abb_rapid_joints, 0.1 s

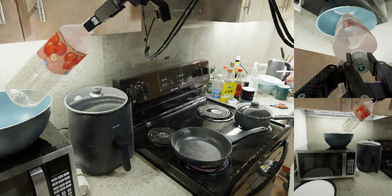R joints 11 -26 -13 -112 31 128 -47, 558 42 581, 67 46 -59, -57 82 0, 30. Camera 138 440 619, 50 -78 -39, -84 -54 0
MoveAbsJ [11.1,-26.2,-13.2,-111.6,31.1,127.9,-46.5], vmax, fine, tool0;
g_MoveTo 30.2;

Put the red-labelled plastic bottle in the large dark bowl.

MoveAbsJ [13.8,-22.9,-13.0,-115.5,36.0,136.8,-50.7], vmax, fine, tool0;
g_MoveTo 0.0;
